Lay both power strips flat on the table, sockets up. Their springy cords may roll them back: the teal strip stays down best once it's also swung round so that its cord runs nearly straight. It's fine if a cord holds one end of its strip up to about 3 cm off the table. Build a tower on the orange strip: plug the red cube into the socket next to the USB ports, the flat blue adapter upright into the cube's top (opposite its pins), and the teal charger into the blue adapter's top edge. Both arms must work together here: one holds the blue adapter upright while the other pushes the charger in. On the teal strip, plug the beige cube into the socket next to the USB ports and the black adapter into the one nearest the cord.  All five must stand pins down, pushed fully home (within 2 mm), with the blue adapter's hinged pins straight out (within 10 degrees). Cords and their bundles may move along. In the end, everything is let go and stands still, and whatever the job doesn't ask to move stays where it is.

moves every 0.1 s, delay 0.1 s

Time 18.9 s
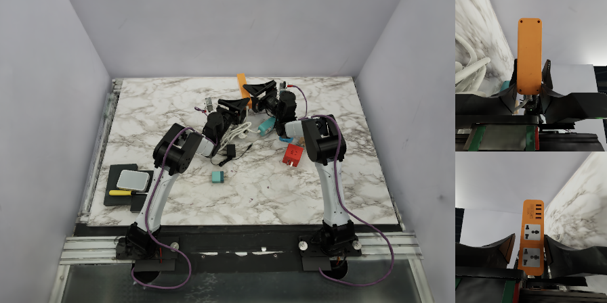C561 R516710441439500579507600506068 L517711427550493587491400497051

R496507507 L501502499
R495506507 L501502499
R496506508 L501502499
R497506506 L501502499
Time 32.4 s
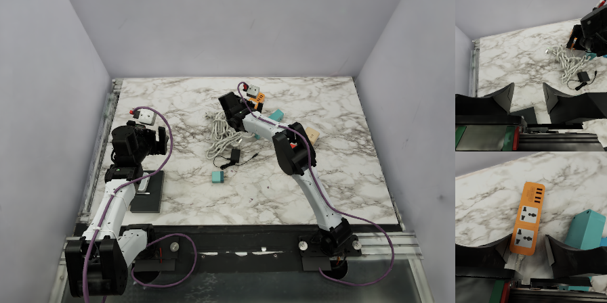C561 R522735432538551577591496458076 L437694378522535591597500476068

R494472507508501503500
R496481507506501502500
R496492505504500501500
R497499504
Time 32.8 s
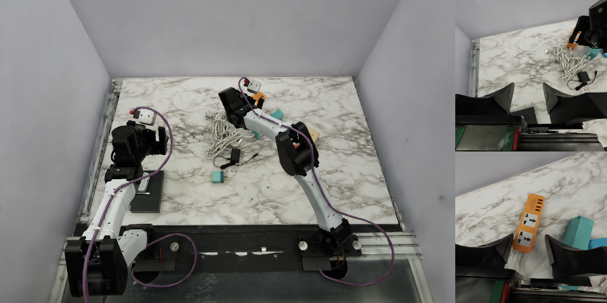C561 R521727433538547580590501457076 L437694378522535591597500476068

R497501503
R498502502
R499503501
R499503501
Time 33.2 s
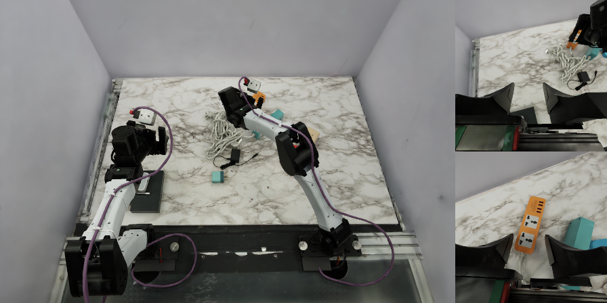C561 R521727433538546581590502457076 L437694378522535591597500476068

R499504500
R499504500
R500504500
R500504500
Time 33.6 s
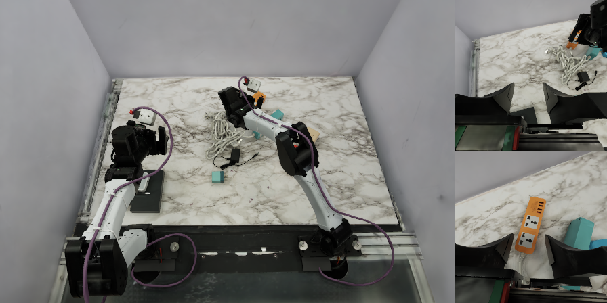C561 R521726434538546581590502457076 L437694378522535591597500476068

R500504500
R500505500
R500505499
R505500494496500501500
R509494488493499502500
R519483476486499505500
R525470465481497508500
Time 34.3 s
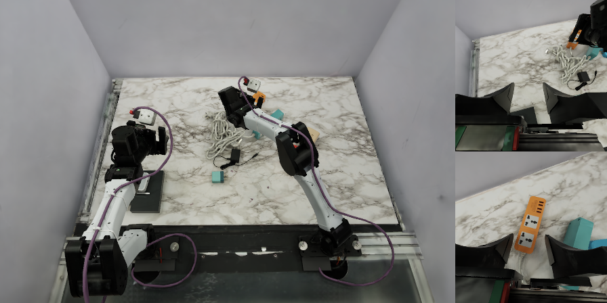C561 R521727432537549579591499458076 L437694378522535591597500476068

R533462459479498510505
R538461457479499511505
R536474460480500509500
R534493454476499508500
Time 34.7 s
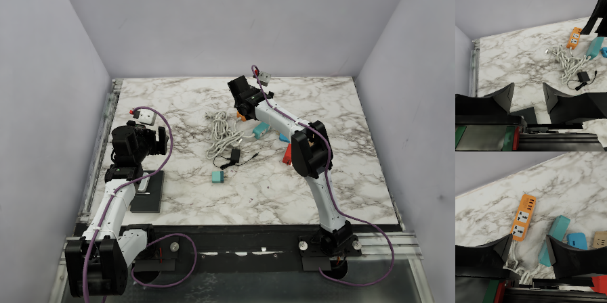C561 R529712424530562573592502460081 L437694378522535591597500476068

R533503450473498508500
R530507452474498507500
R533501451475499508500
R533497450476499509500
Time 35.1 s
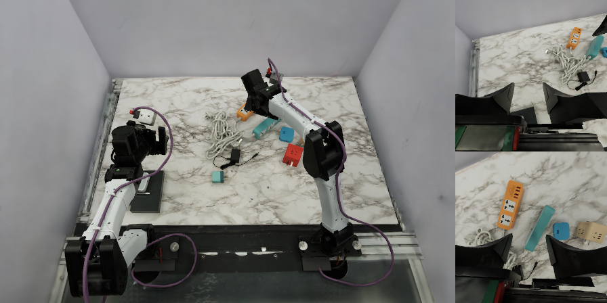C561 R537712415525577559593499462081 L437694378522535591597500476068

R529497453478499509500
R530498451477499509500
R531500449476498509500
R528503451477497508500
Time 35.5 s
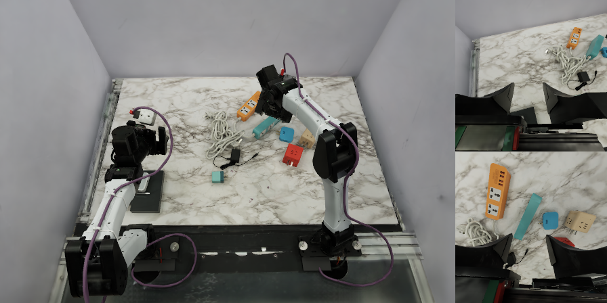C561 R545711406518587546593501462081 L437694378522535591597500476068

R530505448476497508500
R529506448475497509500
R525507450477496508500
R525510451478497508500
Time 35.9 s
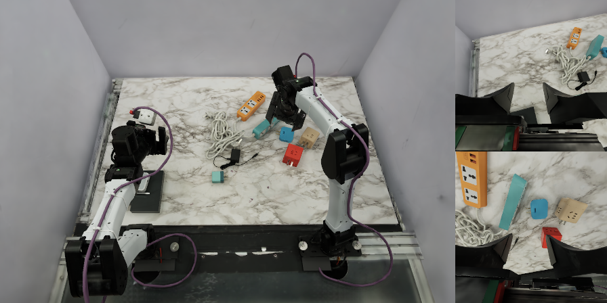C561 R553712397512595529593500463081 L437694378522535591597500476068

R521511453479497508500
R518511456481497508500
R516509461483498507500
R513506465486498506500
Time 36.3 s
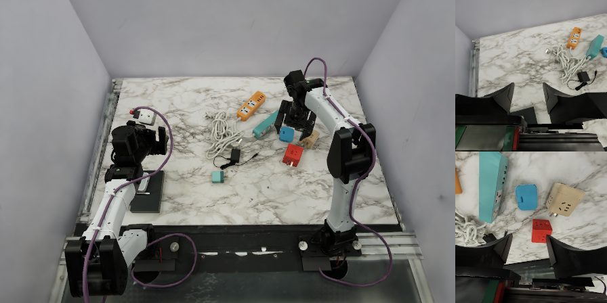C561 R559717389507599515594499465081 L437694378522535591597500476068

R510504468488498506500
R508502471489499505500
R508501473490499505500
R508500474491500504500
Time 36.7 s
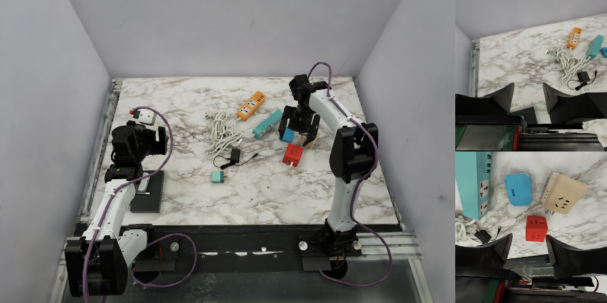C561 R562719386504599510595500467081 L437694378522535591597500476068

R508502474491500504500
R508501474491500504500
R507500476491501504500
R505498478493501504500
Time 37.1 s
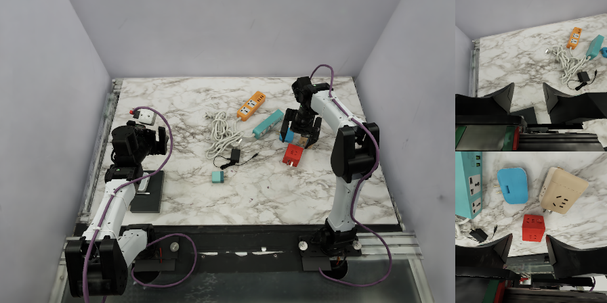C561 R563721384502600506595500468081 L437694378522535591597500476068

R504497479493501503500
R502497479493501503500
R502496481494501503500
R502496481494501503500
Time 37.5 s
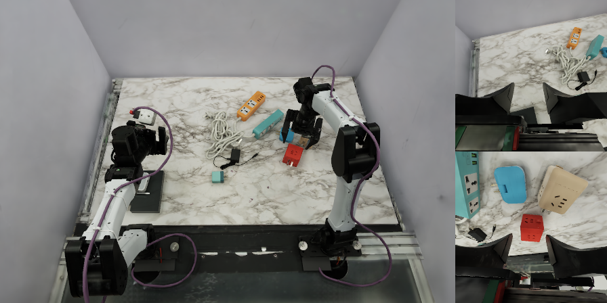C561 R564721384502600505595500468081 L437694378522535591597500476068

R502496481494501502500
R503496483495501502500
R502496488496501501500
R501498493
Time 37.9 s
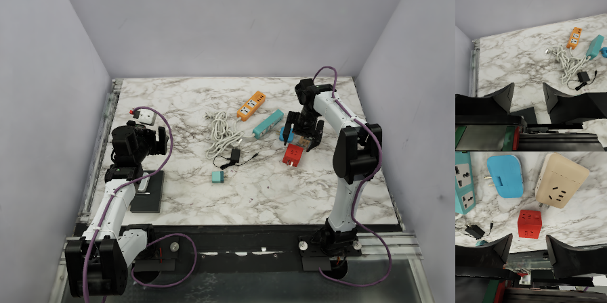C561 R564720380500600501595500468081 L437694378522535591597500476068

R500500497
hold
R500502501
R500502502
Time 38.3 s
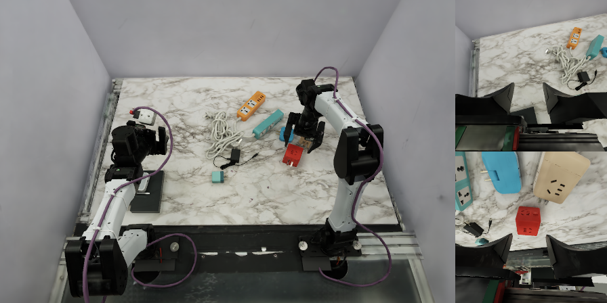C561 R564719378500600500595500467081 L437694378522535591597500476068

R500502501
R499502501
R499501501
R499501502
R499501502
R499501502
R497504500501503501500
R496508498500506501500
R495515497500507500500
R495518499501507500500
R495520503503505500500
R496519505504504501500
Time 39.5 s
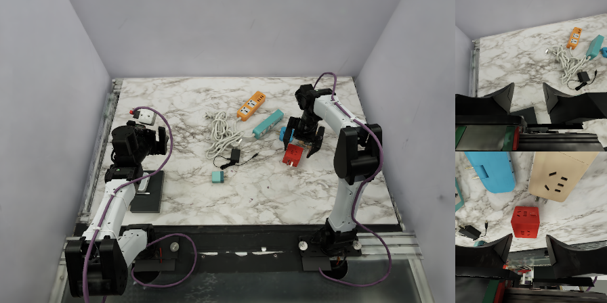C561 R564725376501600496593498463081 L437694378522535591597500476068

R496514507504502501500
R496512507503502501500
R496511508503501500500
R496513506
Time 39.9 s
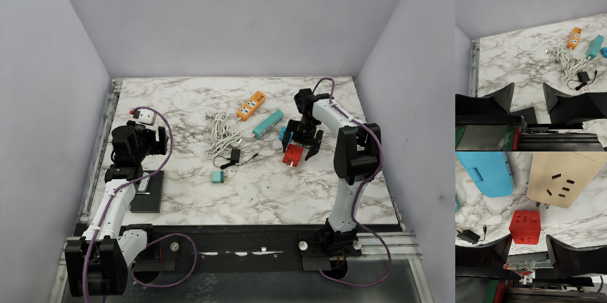C561 R564728376500600499592500462081 L437694378522535591597500476068

R497515504
R497513503
R497514502
R497515502
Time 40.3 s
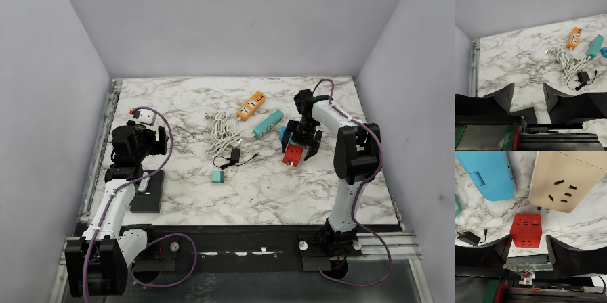C561 R564729377500600500592501462081 L437694378522535591597500476068

R497515501
R498513501
R498512501
R498511501499501500460
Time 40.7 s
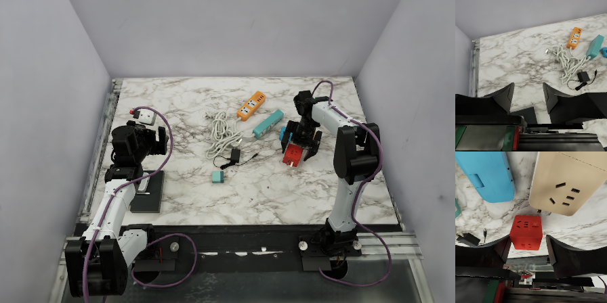C561 R564731377499600501592501462081 L437694378522535591597500476068

R497510501499501500460
R497510500499501500460
R498510500499501500460
R498510500499501500460
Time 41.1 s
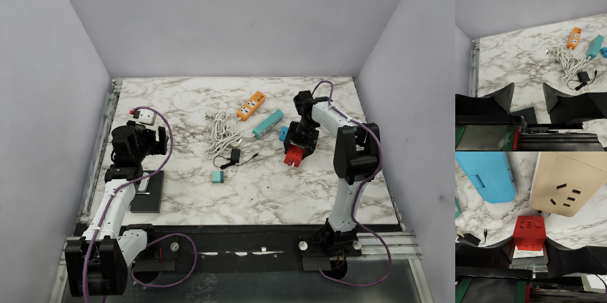C561 R564731377499600501592501462059 L437694378522535591597500476068

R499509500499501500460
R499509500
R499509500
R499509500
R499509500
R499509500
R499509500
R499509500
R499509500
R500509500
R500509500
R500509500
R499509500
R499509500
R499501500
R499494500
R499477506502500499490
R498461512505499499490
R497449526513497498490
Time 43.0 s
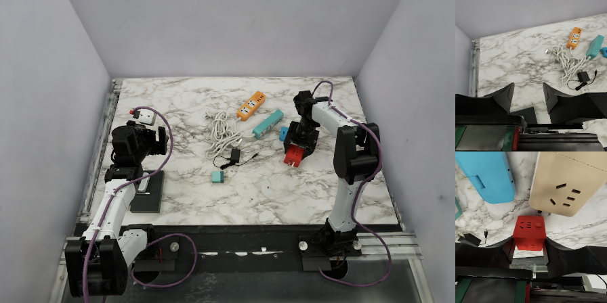C561 R563730378499600501592501461060 L437694378522535591597500476068

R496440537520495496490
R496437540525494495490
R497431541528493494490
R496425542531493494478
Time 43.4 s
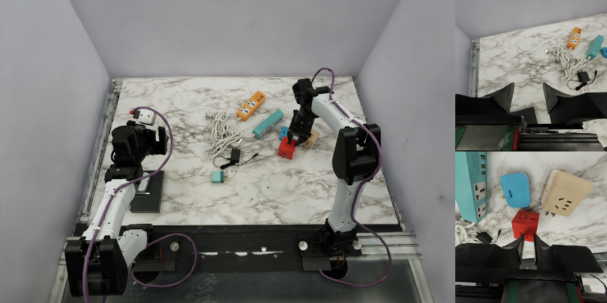C561 R561719387501599516593505464019 L437694378522535591597500476068

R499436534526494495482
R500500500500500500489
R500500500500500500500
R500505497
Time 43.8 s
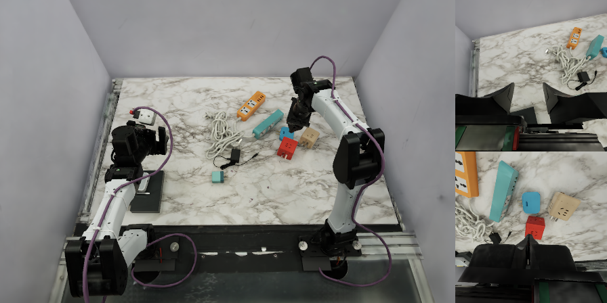C561 R559714392502597526594506468000 L437694378522535591597500476068

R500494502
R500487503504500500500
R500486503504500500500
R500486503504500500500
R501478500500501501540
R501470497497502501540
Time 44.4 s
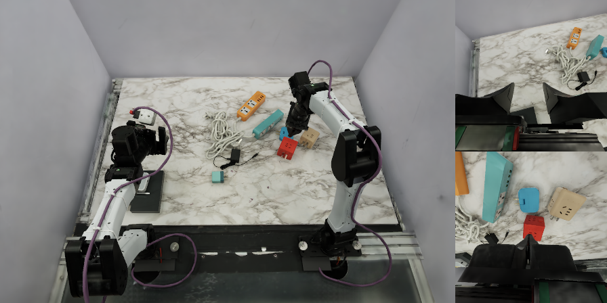C561 R559716392503597524594505467006 L437694378522535591597500476068

R500471492492505502540
R500482486486506503540
R502503480483506503540
R503514479483505502528
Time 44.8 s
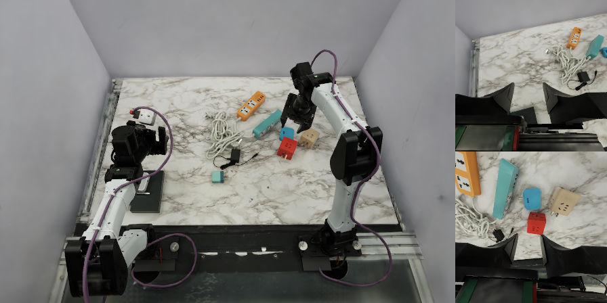C561 R557709392501598519593506464077 L437694378522535591597500476068

R504514482487505502505
R504509488491504501500
R504509490492504501500
R505511490492503501500
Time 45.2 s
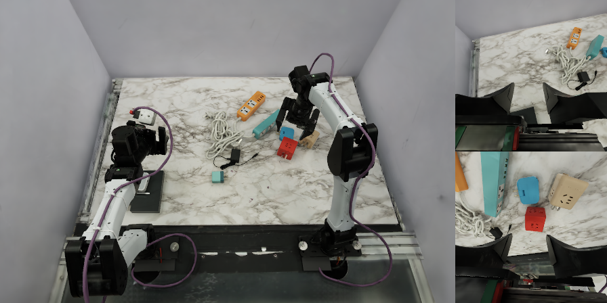C561 R557712389500599511592504460082 L437694378522535591597500476068

R505512490491503501500
R506512489491503501500
R505510490493503501500
R505507491494502500500
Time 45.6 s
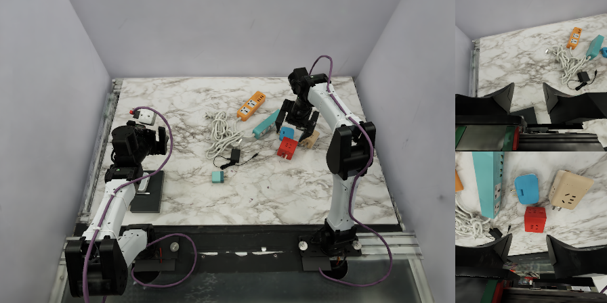C561 R557715389499600508591504459082 L437694378522535591597500476068

R505504492495502500500
R505502493496502500500
R505502494496501500500
R505502494496501500500
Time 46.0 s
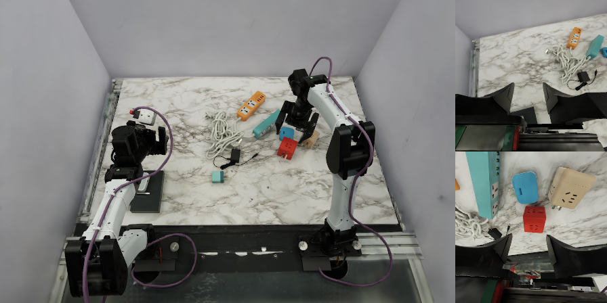C561 R557715388499600507591503458082 L437694378522535591597500476068

R505502494496501500500
R504502495497501500500
R502501496
R500500498
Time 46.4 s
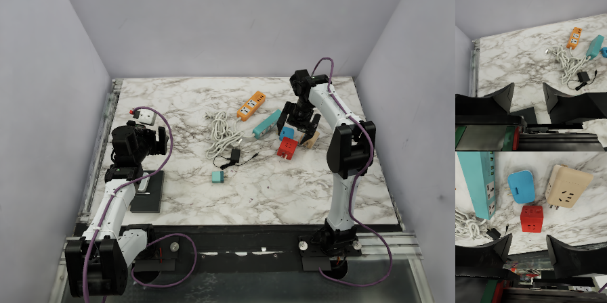C561 R559716387500600504590502456082 L437694378522535591597500476068

hold
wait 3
R499503500
R499507500
R499514501
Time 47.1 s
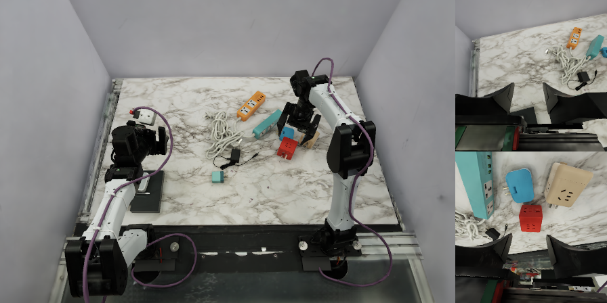C561 R559717386500600502590501456082 L437694378522535591597500476068

R499518503
R498521507
R497521509504500501500
R497516511504500501500
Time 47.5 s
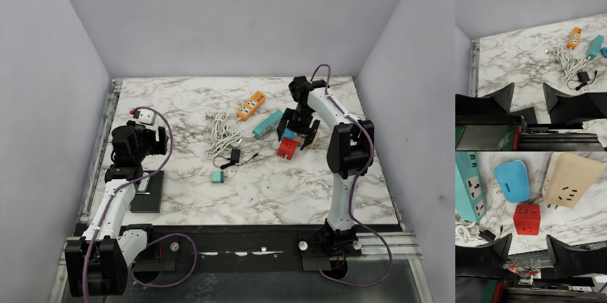C561 R559722384501600499590499457082 L437694378522535591597500476068

R497514511504500501500
R497513511504500501500
R498512509504500501500
R498512508504499501500
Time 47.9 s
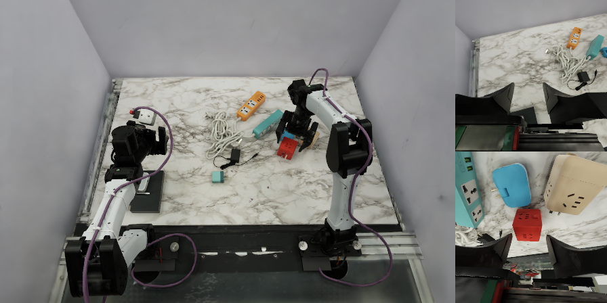C561 R559726384500600500590500457082 L437694378522535591597500476068

R498509508504500501500
R498509509503500500500
R498509509503500500500
R498509509503500500500
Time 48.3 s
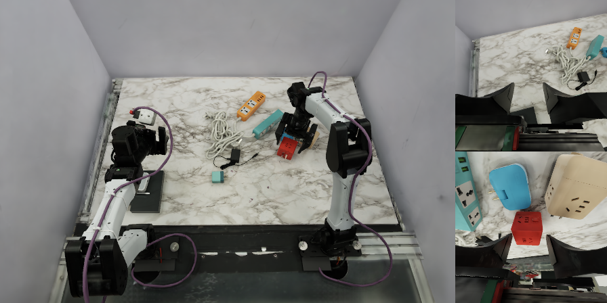C561 R559729384500600500590500457082 L437694378522535591597500476068

R498506508503499501500
R498503507503500501500
R498502507503500501460
R498502506503500500460
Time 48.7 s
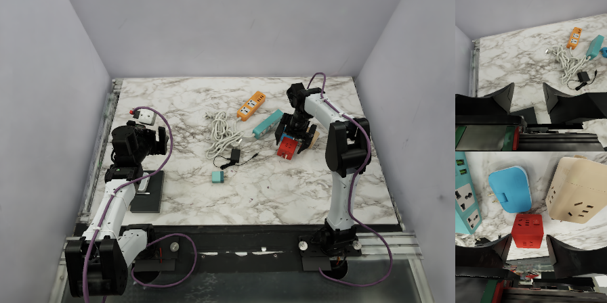C561 R559730385500600500590500457072 L437694378522535591597500476068

R499502506503500500460
R499502505503499500460
R499502505503499500460
R499502505503500500460
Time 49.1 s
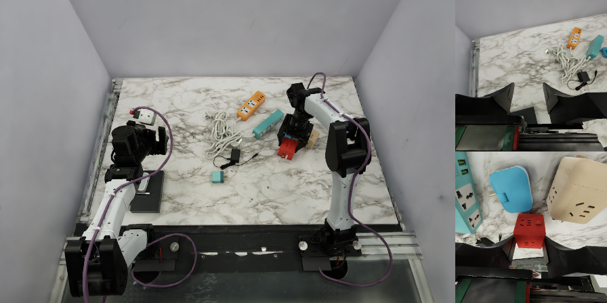C561 R558730385499600501590501456059 L437694378522535591597500476068

R499502505
R499502505
R499502505
R499502505
R499502505
R499502505
R499502505
R499502505
R499502505
R499502505
R499502505
R499502505
R499502505
R500495505
R500487505503500500490
R500487505503500500514
R500488505503500500506
R500488505503500500505
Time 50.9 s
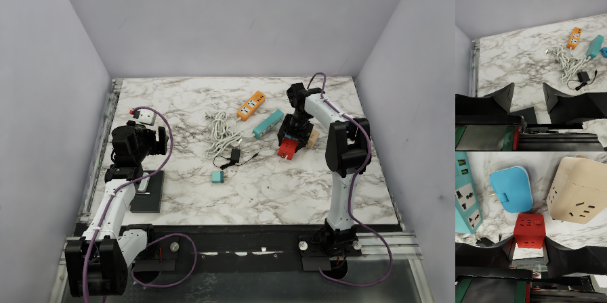C561 R558730385499600501590501456068 L437694378522535591597500476068

R500488505503500500500
R500488505503500500500
R500488505503500500500
R500488505503500500500
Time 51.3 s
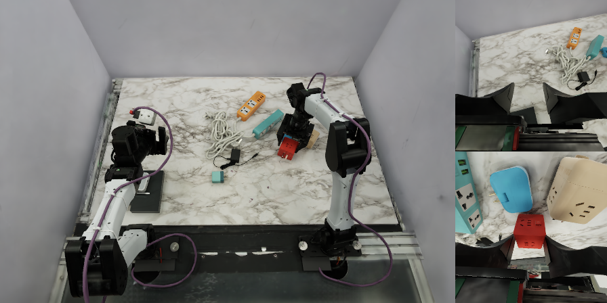C561 R558729385499600501590501456065 L437694378522535591597500476068

R500492504
R500497502
R501500500
R500503500
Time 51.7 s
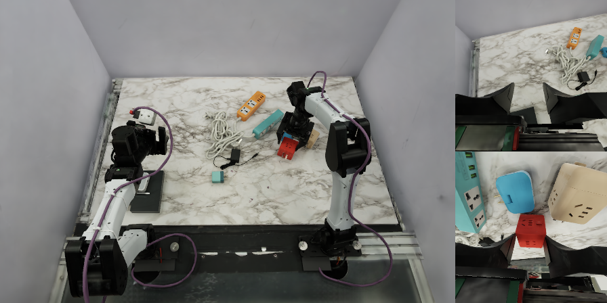C561 R558729387499600503590502456065 L437694378522535591597500476068

R500506499
R500507499
R501507499
R501507498
R501506497
R501506496
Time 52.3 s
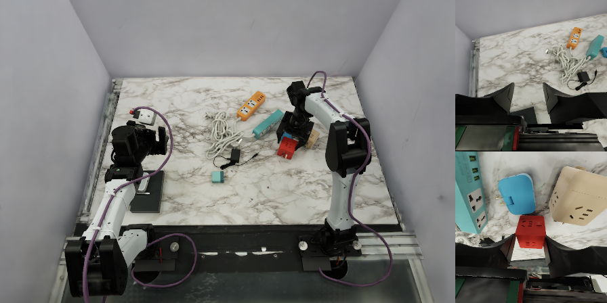C561 R558729387499600504590503457065 L437694378522535591597500476068

R501506496499499499460
R501506496499499499460
R501504496498499499460
R501503496498499499460
